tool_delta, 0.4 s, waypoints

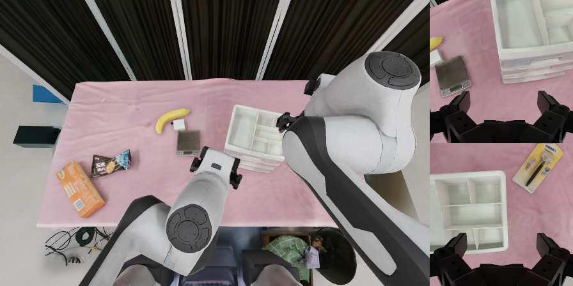R 246 528 237, 2 99 15, 96 2 -28, 85. L 14 588 153, 16 84 51, 93 4 -36, 85. Camera 839, 0 93 36, 100 0 0

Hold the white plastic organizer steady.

R508501505499500495500 L506537529503524488500
